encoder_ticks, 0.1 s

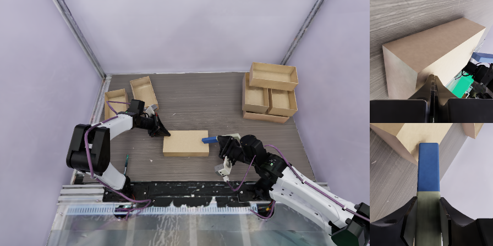R joints 41 36 20 -18 -11 -105, 203 -127 129, 48 68 -56, 21 53 82, 30. L joints -10 95 49 -21 45 -34, 272 119 71, 15 -75 -65, 17 -63 76, 0. Camera -113 16 856, 49 2 -87, 0 -100 -3
2515,2461,2275,1838,1928,848,30,1933,3124,2607,1805,2560,1664,0

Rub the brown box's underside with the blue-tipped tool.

2481,2435,2242,1859,1897,839,0,1932,3129,2595,1816,2536,1662,0
